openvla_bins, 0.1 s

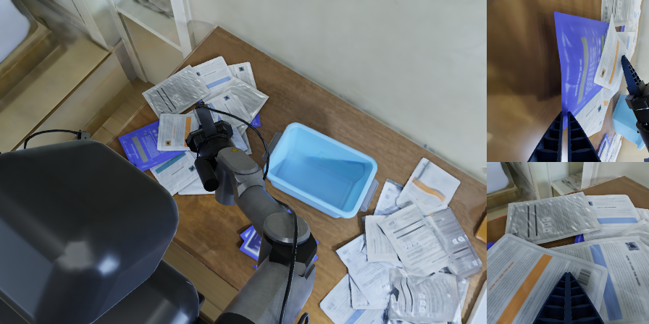R -112 -106 1126, -32 -50 80, 91 -39 12, 0. L -299 16 1077, 69 -11 72, 55 -56 -62, 5. Camera 1041, 0 -36 -93

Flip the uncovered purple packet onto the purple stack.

128 128 128 128 128 128 0 119 124 121 128 128 128 0
